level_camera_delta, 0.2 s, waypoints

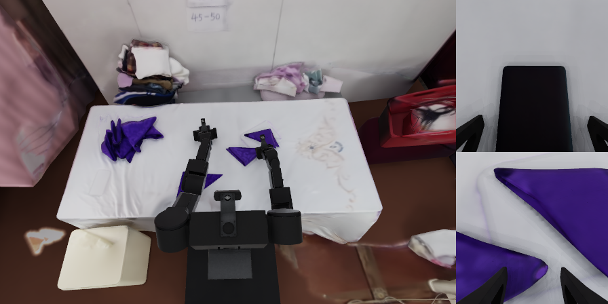R 176 1304 705, -17 76 62, 96 -1 28, 51. L -176 1322 841, -11 74 67, 99 0 16, 99. Camera 1343, -2 88 47, 100 2 0

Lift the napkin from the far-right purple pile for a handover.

R498501499500500500501 L499494498498500500501
